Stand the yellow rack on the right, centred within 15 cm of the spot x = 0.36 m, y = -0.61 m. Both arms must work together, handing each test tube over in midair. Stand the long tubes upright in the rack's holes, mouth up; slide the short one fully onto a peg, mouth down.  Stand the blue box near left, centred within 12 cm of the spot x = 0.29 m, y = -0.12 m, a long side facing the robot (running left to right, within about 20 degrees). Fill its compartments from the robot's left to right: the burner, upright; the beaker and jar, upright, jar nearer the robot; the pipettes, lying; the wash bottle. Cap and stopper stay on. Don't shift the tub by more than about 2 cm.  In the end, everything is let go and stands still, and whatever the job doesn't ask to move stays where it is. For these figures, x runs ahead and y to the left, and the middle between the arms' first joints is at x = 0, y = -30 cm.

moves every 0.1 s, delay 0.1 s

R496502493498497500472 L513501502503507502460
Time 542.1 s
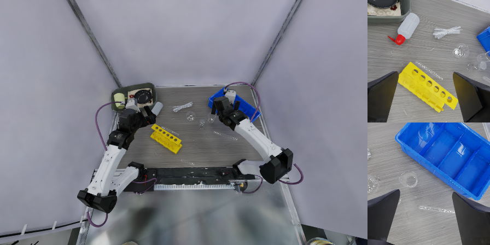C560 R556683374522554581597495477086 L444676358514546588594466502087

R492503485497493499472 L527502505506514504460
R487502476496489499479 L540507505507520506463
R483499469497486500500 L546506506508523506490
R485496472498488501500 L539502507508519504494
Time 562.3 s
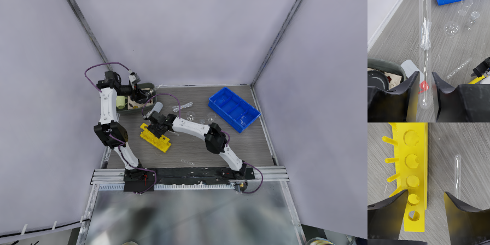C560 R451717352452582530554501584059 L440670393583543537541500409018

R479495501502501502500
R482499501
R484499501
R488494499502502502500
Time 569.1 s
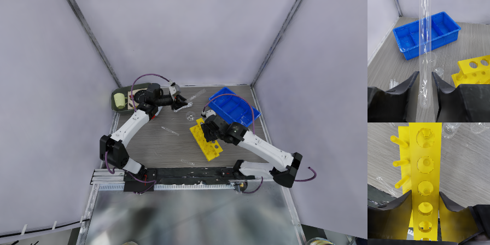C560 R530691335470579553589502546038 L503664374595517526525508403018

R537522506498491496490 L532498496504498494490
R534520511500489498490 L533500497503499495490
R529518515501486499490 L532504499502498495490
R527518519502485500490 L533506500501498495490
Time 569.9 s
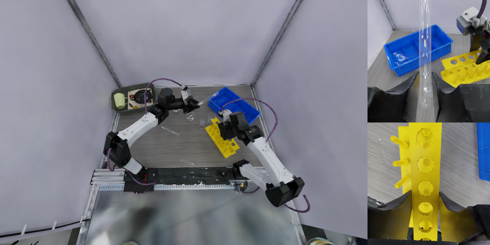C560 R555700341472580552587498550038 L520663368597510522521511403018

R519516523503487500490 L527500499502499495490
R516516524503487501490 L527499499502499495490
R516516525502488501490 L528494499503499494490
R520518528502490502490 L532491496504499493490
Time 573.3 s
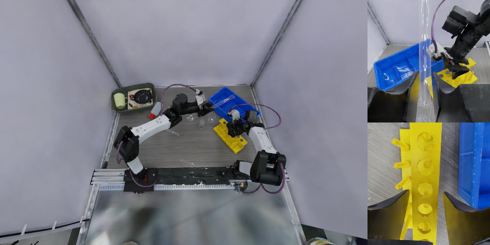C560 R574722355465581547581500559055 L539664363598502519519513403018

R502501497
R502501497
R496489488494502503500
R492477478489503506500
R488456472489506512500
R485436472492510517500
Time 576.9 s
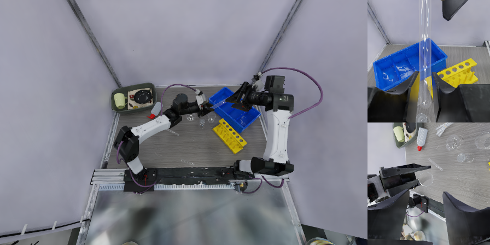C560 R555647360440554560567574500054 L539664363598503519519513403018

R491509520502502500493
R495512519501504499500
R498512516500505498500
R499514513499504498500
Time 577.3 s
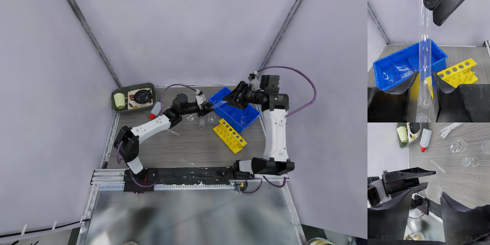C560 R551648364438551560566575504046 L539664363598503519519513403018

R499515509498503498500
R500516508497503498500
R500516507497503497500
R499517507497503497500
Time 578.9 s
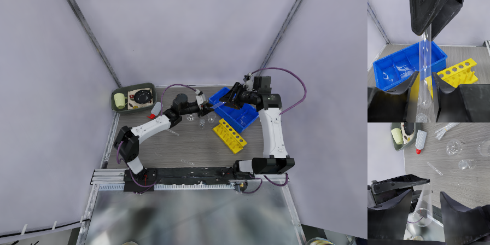C560 R549654367440554559567574500046 L539664363598503519519513403018

R499499499500500501460
R499499499500500501460
R499499499500500501467
R499498499500500500483
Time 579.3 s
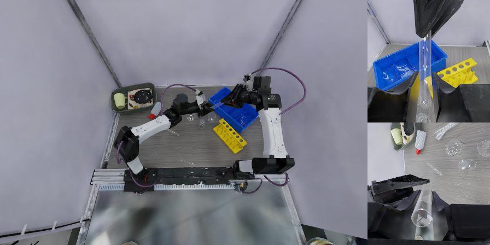C560 R549654368441554559567574500018 L539664363598503519519513403018

R499498499500500500483
R499498499500500500483
R500498499
R500498499
R500498499
R500498499
R500498499
R500498499
R500498499
R500498499
R500498499
R500498499
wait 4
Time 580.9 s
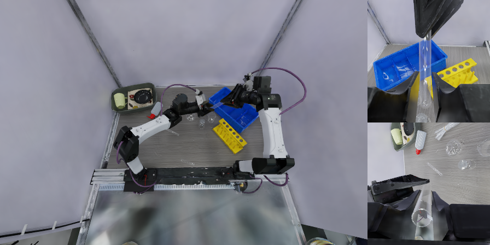C560 R549654367441554559568574500018 L539664363598503519519513403018

hold
L500500500500500500523
L500500500500501500523
L500500500500501500521
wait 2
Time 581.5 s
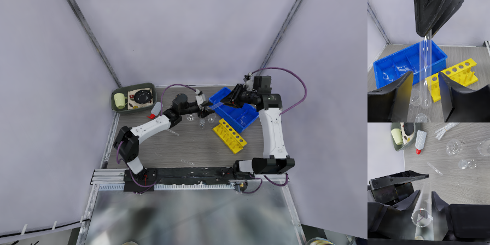C560 R549654367441554559568574500018 L539664363598502519519513403040

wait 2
L488506496499501503500
L474513492499502506500
L470515491499503507500
R503505500501498497490 L466521486499503510500
R506510500502497493490 L469524480500504512500
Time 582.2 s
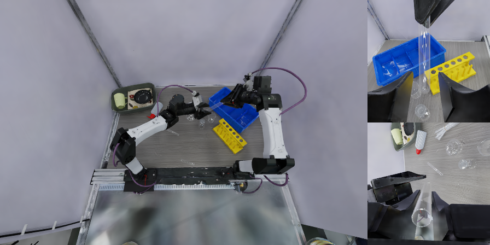C560 R549654367441554559568574500018 L533666362598506518517513402040

R509514500502496490490 L468535474499505516500
R508513500502497491490 L477532480498505513500
R511517501501497488490 L480534479498505515500
R515521503501497486490 L483539476498507517500
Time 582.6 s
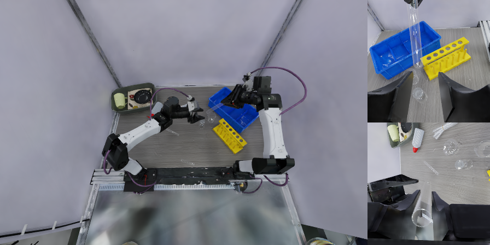C560 R550655367441556559571570505018 L525670356598515515513516402040

R517524503501497484490 L482544471497507519500
R519525504501497483490 L480546467498508521500
R520526503501497481490 L479547464498509522500
R519525503501497482490 L480544466498508521500
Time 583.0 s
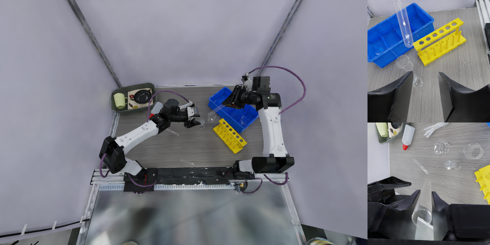C560 R552658367445560558578562510018 L520678350595529511506517402040

R519527503501496481490 L478547467498508522500
R519529502501496481490 L477549468498507523500
R517529502500496482490 L478546470498506521500
R518531501499496482490 L477547469498506522500
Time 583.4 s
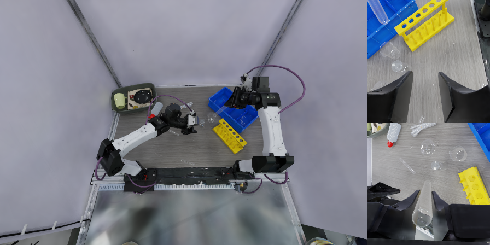C560 R556663368451565558585550515018 L516688341589545503495517402040

R520530502500496481490 L475547468499506523500
R518528501500496482490 L477543472499506521500
R518529501500496481490 L476544470499506522500
R518528502501496481490 L474545470499506522500
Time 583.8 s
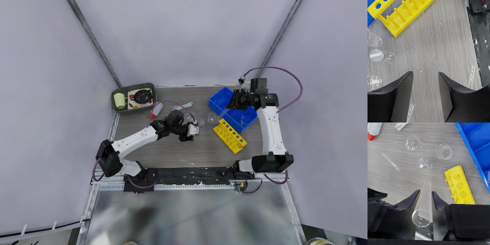C560 R559668368459571557591537519018 L511697333581559498486515402040

R516525502501496482490 L475542472499505521500
R517524503502495481490 L474543470499506522500
R518521504504495481490 L474543470499506522500
R517520504504495482490 L476540472499506521500
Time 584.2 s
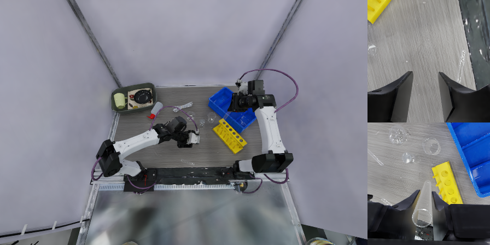C560 R563675368466577554594525523018 L507707325570571493478512403040

R515519504504496483490 L475542471498506521500
R513515503505496485490 L476539474498505520500
R511513503505497486490 L477539476498505519500
R511511503505497488490 L479537478498504518500
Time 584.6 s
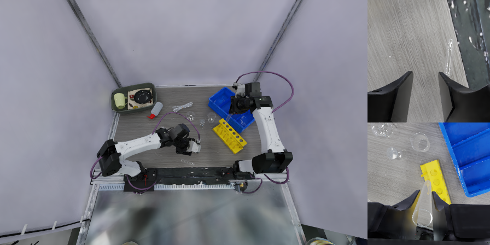C560 R565681368473580554595513528018 L503715317559580490471509405040

R509507503504498491490 L482530485498503515500
R508508502503499492490 L483527487498503514500
R506509501502499494490 L484524488498502513500
R506511499502500494490 L484524487497503512500
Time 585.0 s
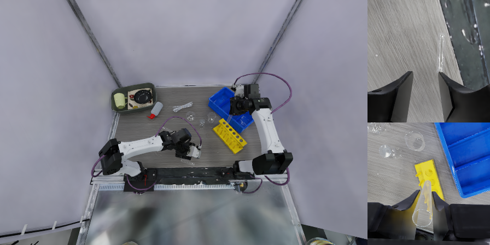C560 R566683368476580554595508531018 L501719313552585488467507406040

R505510499501499495490 L484524486497503512500
R505509499501500495490 L484524487497502512500
R504507500502499495490 L484523487497502512500
R504509499501500495490 L484522487497502512500
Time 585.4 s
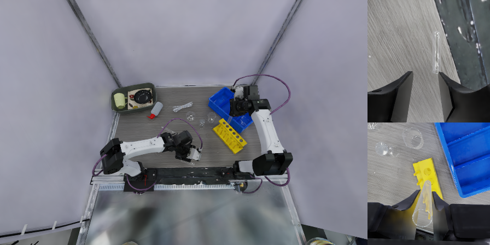C560 R567685367477581554595506531018 L501722311548586487464506407040

R504508499501500495490 L484521489497502511500
R504505500502500495490 L485519491497501510500
R504504500502500496490 L485517492497501509500
R504503500502500496490 L486516493497501509500
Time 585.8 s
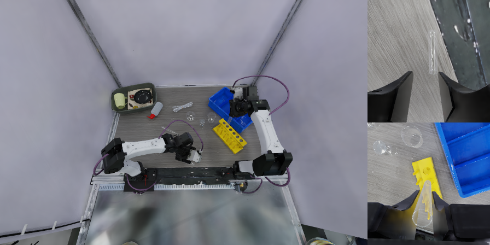C560 R567686367477581553595505532018 L500724310546588486463504407040

R504503500502500496490 L486515493497501508500
R504503500501500496490 L486515493497500508500
R503503500501500497490 L486515493497500508500
R502502501 L488513494498500508500
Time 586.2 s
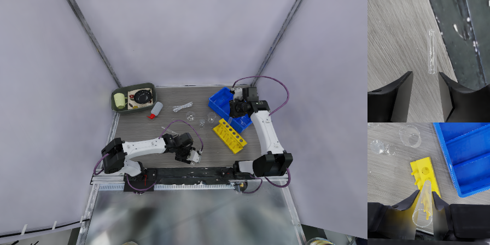C560 R567687367479581554595503532018 L499725309545588485463503407040

L492508496499501505500
L496503498
hold
hold
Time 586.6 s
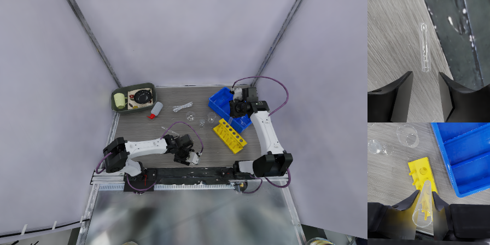C560 R568687367480581555595502532018 L496728308539591483462499407040

L501498501
L501498501
L501498501
L501498501
L501498501
L501498501
L501498501
L501498501
L501498501
L501498501
L501498501
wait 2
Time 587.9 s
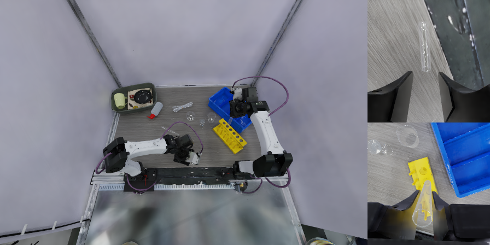C560 R568687367480581555595502532018 L496728308539591483462500408040

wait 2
R498503501 L506504503500496498500
R497506502502500500490 L512508505501493496500
R497512499501500500490 L511520504501492496500
R498514498500501500490 L509528502500492498500
R500509499 L507527501500494499500
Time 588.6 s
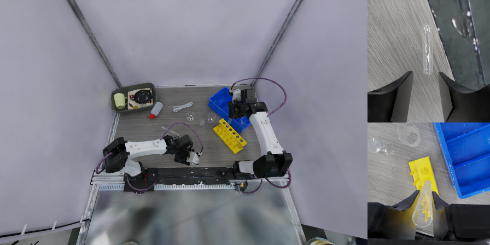C560 R567690366480582554594502533018 L497730308542590486465501406040

R500502501 L507525500500495500500
R501500501502501500490 L507522499500497500500
L505521499499497501500
R501499500502501500490 L504517499
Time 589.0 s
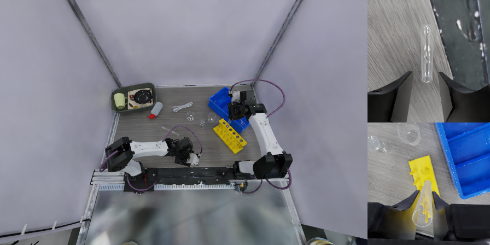C560 R567692366480582554594502533018 L498736308542590487467501406040

R501503500 L503515499
R501506500 L502512499
R501508499 L501513499
R501507499 L500512498499498502500
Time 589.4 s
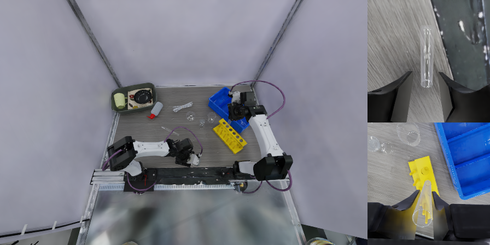C560 R567692365480581555594501533018 L498739308542590487468501405040

R501508498 L500510498
R501510497498501500490 L501508499
R501512497497501500490 L502507499
R501512497496501500490 L502507499
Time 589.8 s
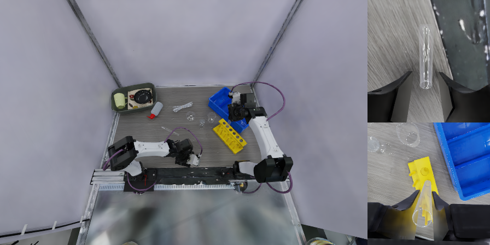C560 R567693365480580557594500533018 L497740308541590487468501405040

R501512498496501500490 L502507499
R500509498497501500490 L501506499
R500507499497501500490 L501503500
R500507499497501500490
